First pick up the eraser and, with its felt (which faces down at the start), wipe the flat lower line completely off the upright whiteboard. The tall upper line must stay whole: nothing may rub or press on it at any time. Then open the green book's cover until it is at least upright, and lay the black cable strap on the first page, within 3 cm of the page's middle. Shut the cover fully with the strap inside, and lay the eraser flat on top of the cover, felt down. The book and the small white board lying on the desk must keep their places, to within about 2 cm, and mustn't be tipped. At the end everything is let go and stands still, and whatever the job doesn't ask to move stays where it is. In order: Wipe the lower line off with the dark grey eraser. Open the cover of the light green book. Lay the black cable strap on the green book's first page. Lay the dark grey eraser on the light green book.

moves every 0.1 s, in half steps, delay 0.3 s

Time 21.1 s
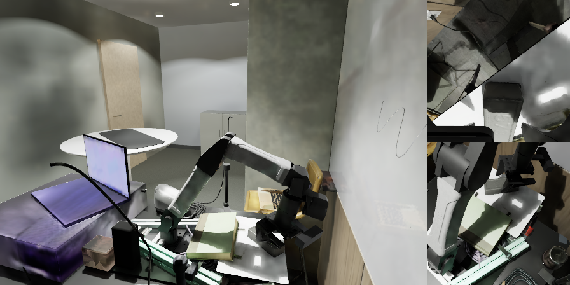C514 R545625427487597518421501439074

R449466498494448498500
R444470499494448498500
R446470499494446498500
R451468499495450496500
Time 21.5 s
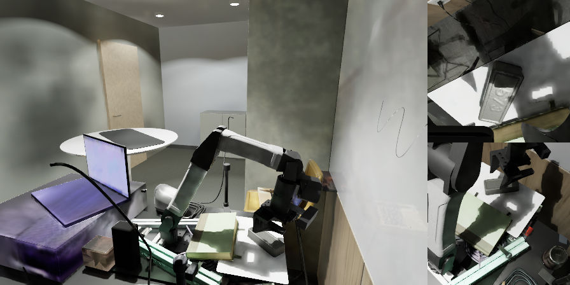C514 R540618428487598513437502422074

R459470497495454496500
R464474496495462496500
R472476494495474496500
R474478495495478496500
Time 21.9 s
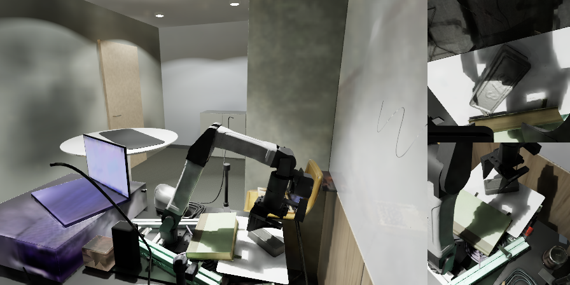C514 R534617429484598510458502409074

R476476495495478496500
R474476497495476496500
R476476497495476495500
R478478496495478495500
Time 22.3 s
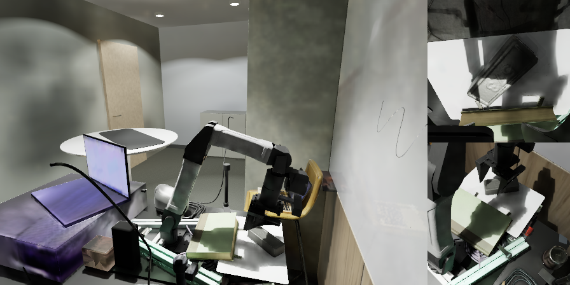C514 R530616429483598508470503405074

R483478495495486495500
R489480495495492496500
R491482495495496496500
R491482495495496496500
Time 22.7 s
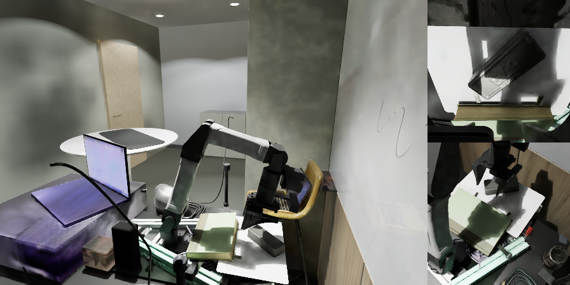C514 R527615430482598506481503402074

R491482495495498496500
R491482495495498496500
R492484498
R494488498
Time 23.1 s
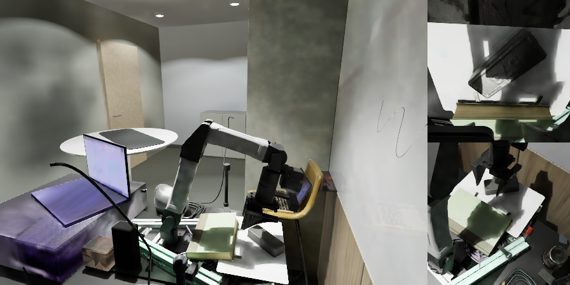C514 R527615430482598506483503401074

R496496499
hold
hold
hold
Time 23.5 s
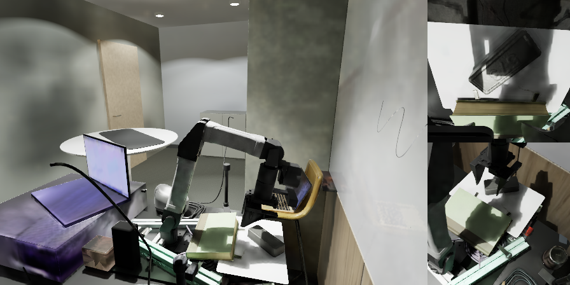C514 R526612429484599504484501401074

R499528498503502513460
R499548496504502522460
R497554495505502526460
R495558496505502528461
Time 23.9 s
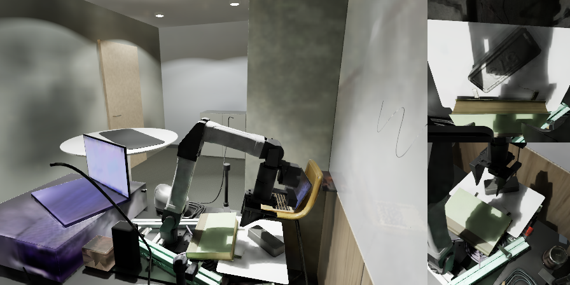C514 R526612429484599503484501401067

R493548496504502522483
R493542496503502519500
R495536496504504516500
R493528496503504513500
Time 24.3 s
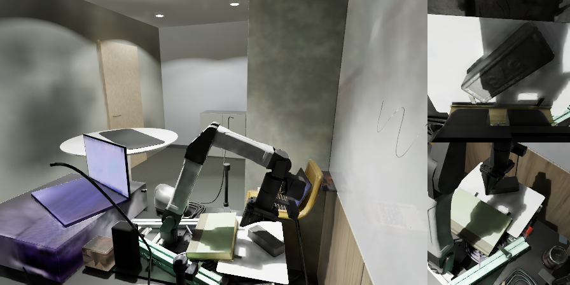C514 R525619429472596505484501401001

R487520496503504511500
R486516498502502509500
R484514500502502509500
R484512500502502507500
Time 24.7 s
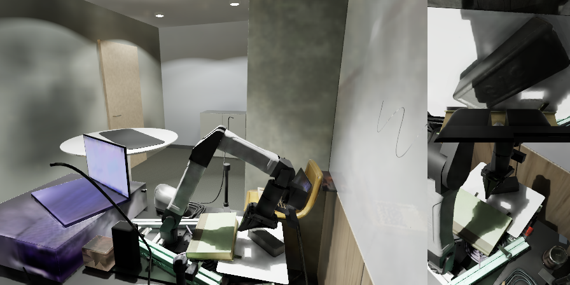C514 R524623429466594506484501401000

R485510500502502507500
R494508498
R497504497
R496504499
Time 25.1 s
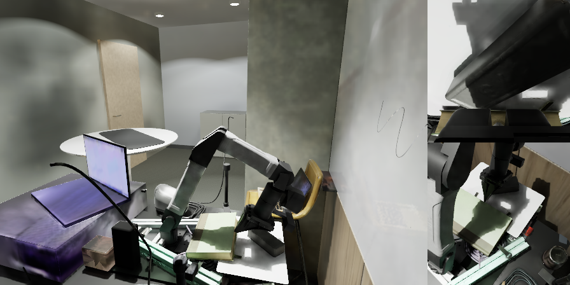C514 R521624430462592507484501401000

R497504497
R497504497
R497504497
R496504499
R498504499
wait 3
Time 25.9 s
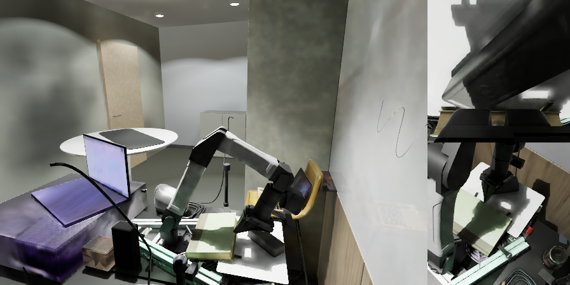C514 R521624429462592508483501401000

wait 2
R498492501499500498500
R496482501498500491500
R494470500497500487500
R491456502497500481500
R487438501495500472500
R485426502495502467500
R471414500492504460500
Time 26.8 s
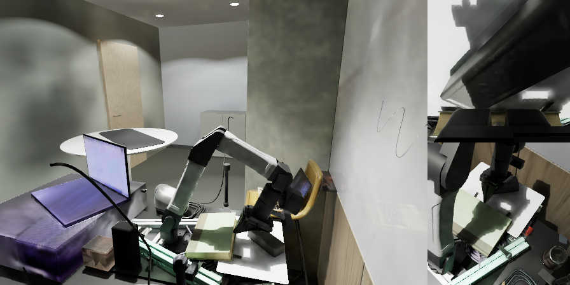C514 R520624429463593507483501402000

R457408496492508456500
R442412486490516456500
R434418477489522457500
R432438469489530466500
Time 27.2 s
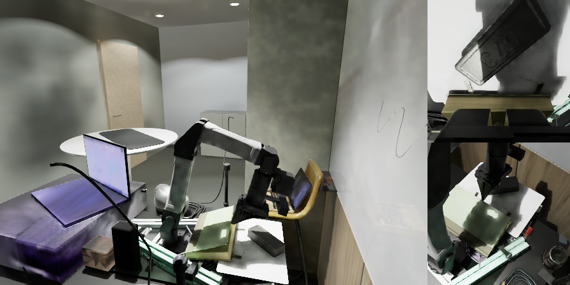C514 R517614429479598505482501402000

R433452465489534472500
R437466464489538478500
R442470463489540480500
R441474465488542482500
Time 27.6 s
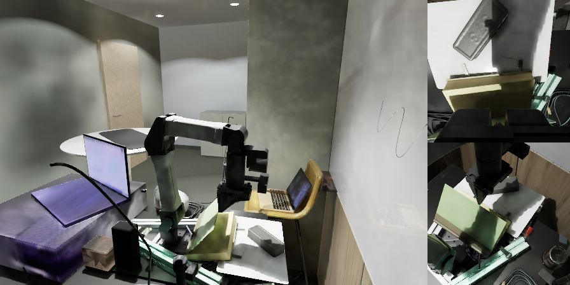C514 R506602425501600501469501405000

R441476465488544482500
R442480469488544484500
R443482474487544486500
R446486479487542488500
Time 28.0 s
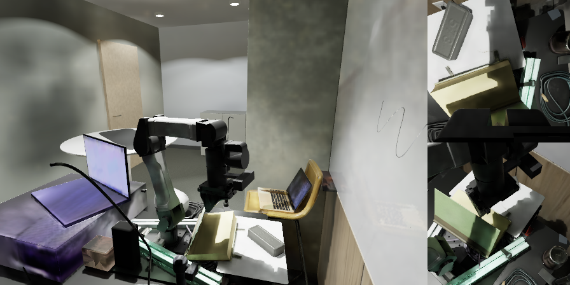C514 R496599418510599496447501415000

R445488481486542490500
R452492485488538490500
R460492489490534493500
R467494493489526495500
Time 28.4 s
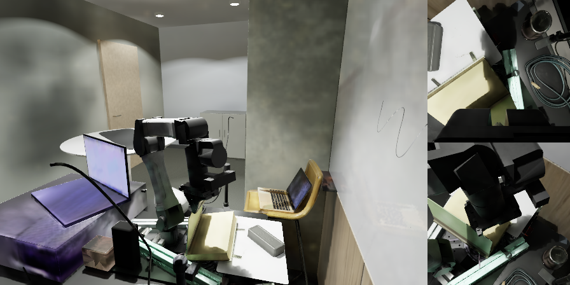C514 R486597414513598488427501432000

R472496496491522495500
R478496498491518495500
R484494498491514495500
R506496485498502499500
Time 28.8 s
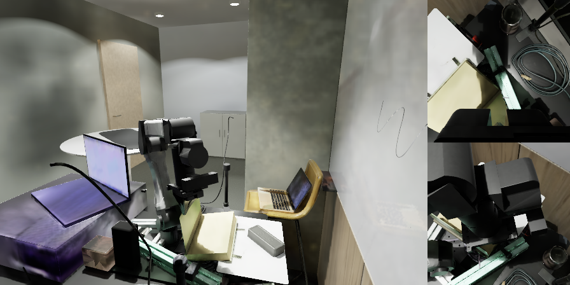C514 R479597412513598483415501447000

R526498472503494503500
R535510462507506504500
R538516454506522502500
R532520453499540498500
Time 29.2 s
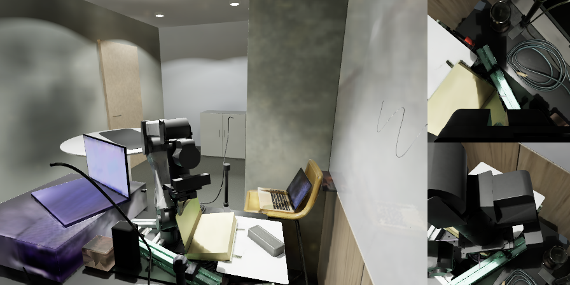C514 R477597412512597481411501454000

R527520456495548496500
R526524458497552497500
R524530457499554498500
R526532458499556498500
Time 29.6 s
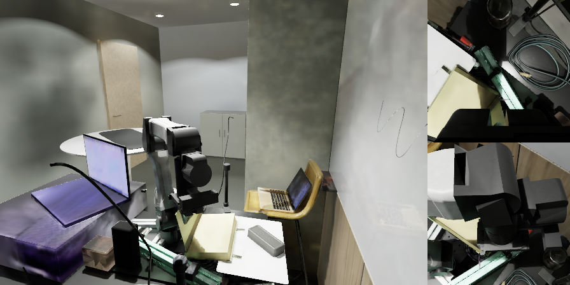C514 R481602407506599492408502460000

R527532456499556498500
R522518465495542496500
R520516464494538498500
R519514468494536498500
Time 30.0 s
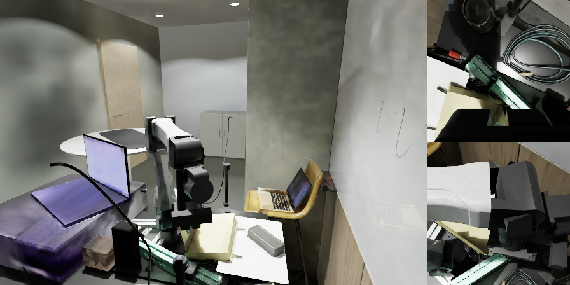C514 R483607404502600496402502481000

R519516468496536499500
R516512471494526498500
R514508473492524498500
R513508475492522498500
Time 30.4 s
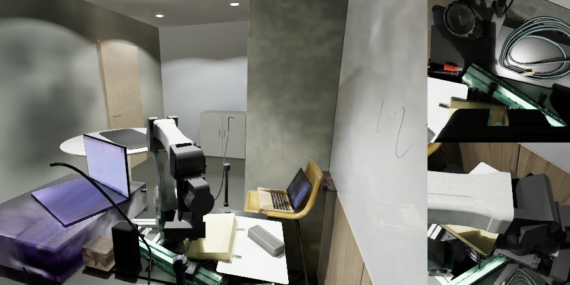C514 R485611400500600499400500501000

R513510475494524498500
R513512475496524499500
R513512475496524499500
R512506479494518498500
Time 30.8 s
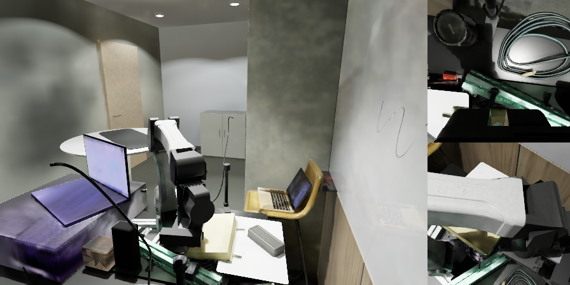C514 R487613399500600500401500512000

R512502480492514498500
R509498484490508497500
R508498486492506498500
R508498486492506498500
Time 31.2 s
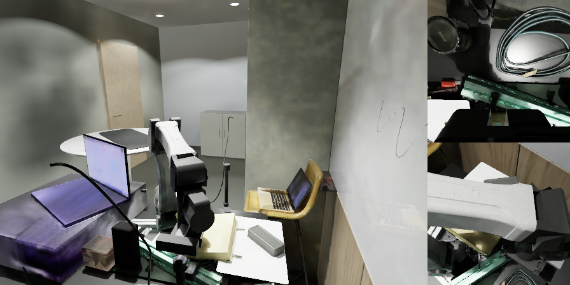C514 R487616397499600503402498520000

R508496486492504498500
R506496487492504498500
R505496491494502498500
R502496492
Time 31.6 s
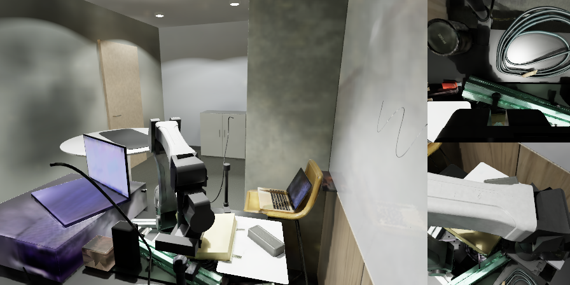C514 R488616397499600502403499522000

R501496496
R501496498
R501494498
R501494498
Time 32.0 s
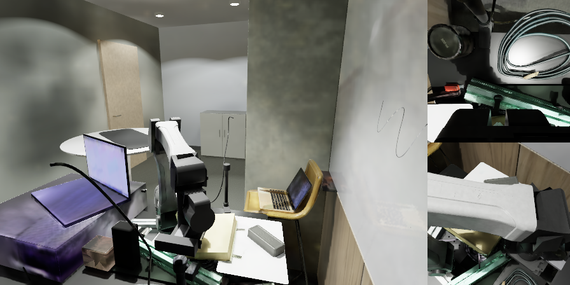C514 R488616396500600500403500524000

R501494498
R501496498
R500496500
hold
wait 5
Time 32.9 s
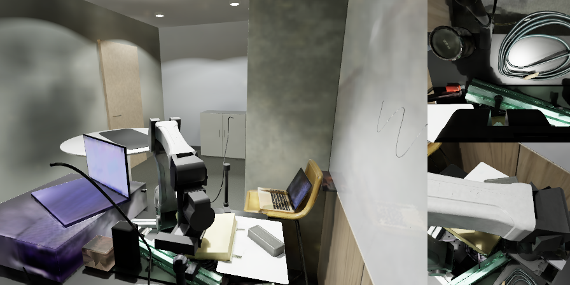C514 R488615395500600499403500524000

R500524500500506500540
R500548500502512499540
R500566500502516499538
R498570499504518499516
R502562494502516499500
R505554491501514498500
R506550493502512499500
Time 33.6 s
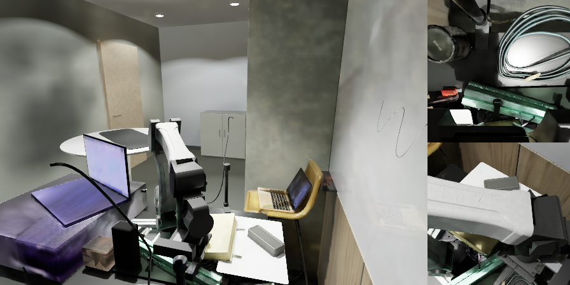C514 R488621396500600500404500528046

R503544497502510499500
R502540501504508499500
R501534502504508499500
R501534504506506500500
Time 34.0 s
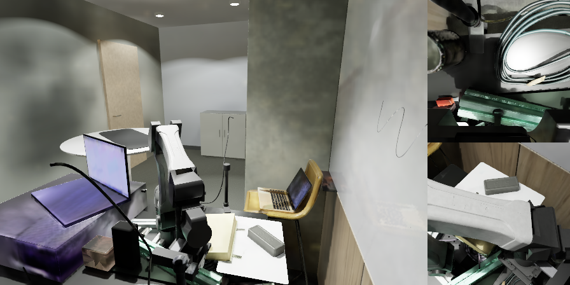C514 R488626395500600499405500533044

R501534504506504500500
R498536506506504500500
R498532508506504500500
R498526508506504500500
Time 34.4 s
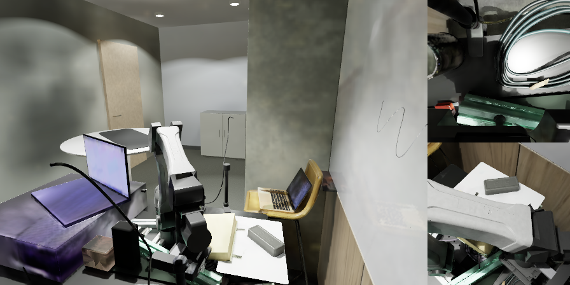C514 R488629394500600498406501535044

R498522508506504500500
R498520508506502500500
R497520510508502502500
R497518512508502502500
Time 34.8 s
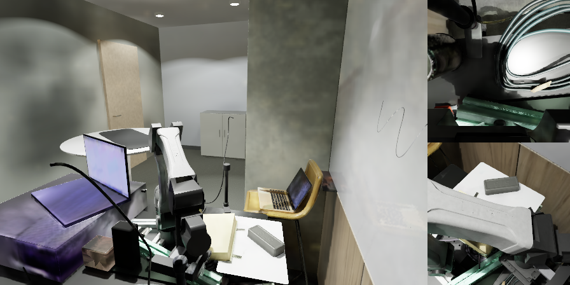C514 R488631394500600498406501535044

R497516510506502502500
R500508506
R500508506
R498508506
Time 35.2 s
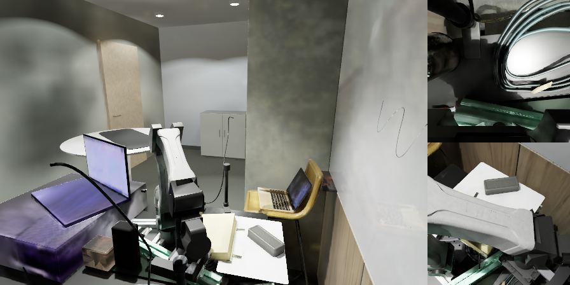C514 R488633394500600499406500535044

R498508506
R498506506
R500506506
R500506506
R500506506
R499506504
R499506504
R498506506
R500506506502500501463
R500506506502500501463
R495506509503498503476
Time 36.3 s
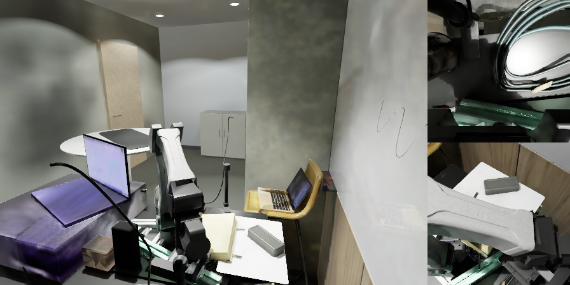C514 R488633394500600499407501536044

R493506509503498503491
R493506509503498503491
R493506509503498503491
R490488497
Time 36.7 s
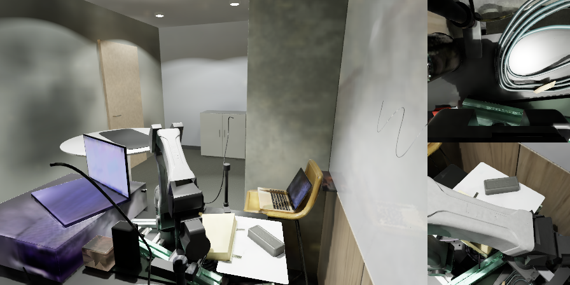C514 R489633394502600499407502537017

R485470486
R486436484
R488406482
R504392509498492501490
R513394543499490502490
R520420578501488502490
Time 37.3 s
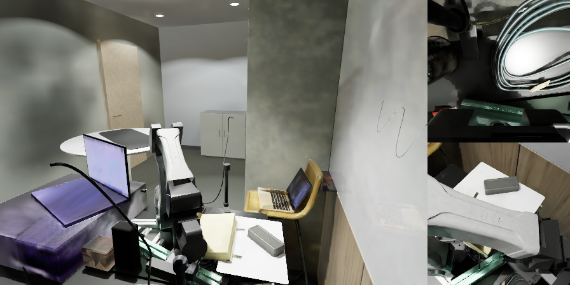C514 R488629392501600501408501538017

R527444595503488503490
R524464584501492502490
R522480583503494503490
R524484584501496502490
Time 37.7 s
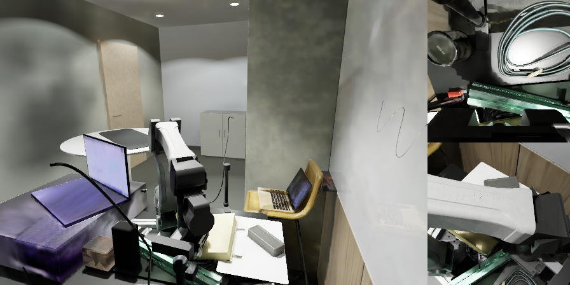C514 R491617397501600500406501533017

R524484577500496500490
R526486578498496499490
R526488572498498499490
R525492567498498499490
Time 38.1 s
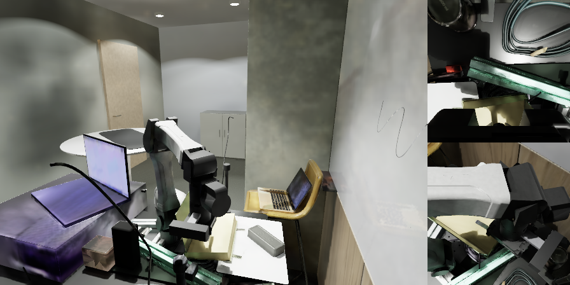C514 R496615410500600502403500526017

R517490544
R509502527499506498490
R505512520497506497490
R503518519
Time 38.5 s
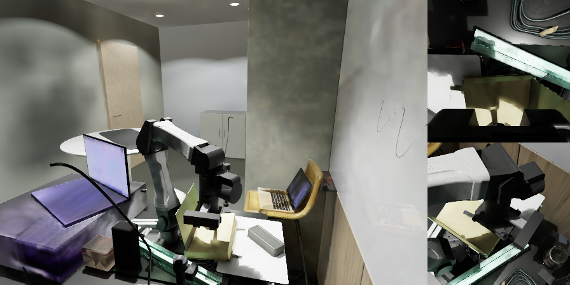C514 R500615422499600502402499520017

R508514515495500495490
R513508506494500492490
R514502502494500492490
R513502499494500492490
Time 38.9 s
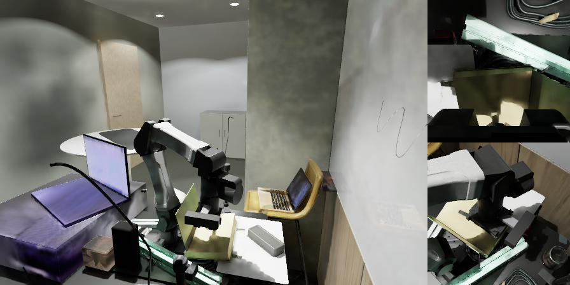C514 R500619426497600503402496521017

R511504497494500492490
R509506496494500492490
R509504496494500492490
R509498496494498492490
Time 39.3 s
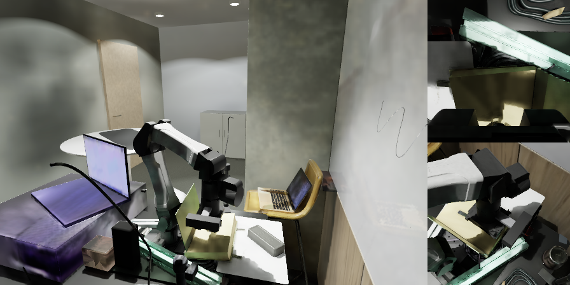C514 R500622427497600503402496522017

R512492495494498492490
R510488494494498492490
R509488496496498493490
R507488498495498495490
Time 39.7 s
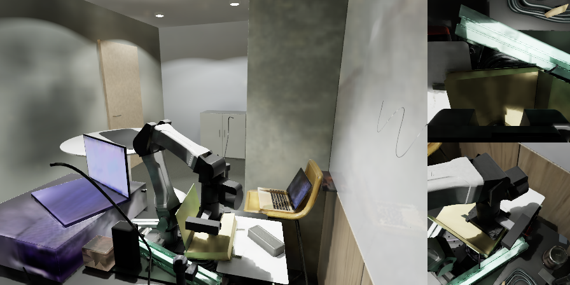C514 R500624427497600503403497522017

R507488498495498495490
R507488498495498495490
R505490495
R505492495
R505494495
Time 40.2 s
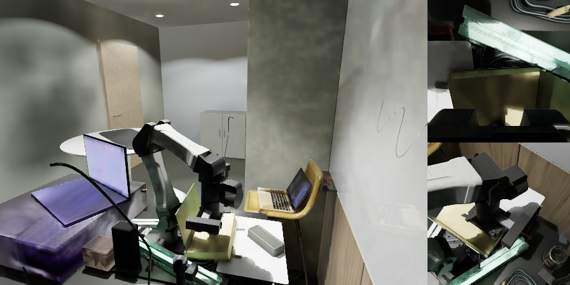C514 R501624427498600502402498522017

R503496497
hold
hold
hold
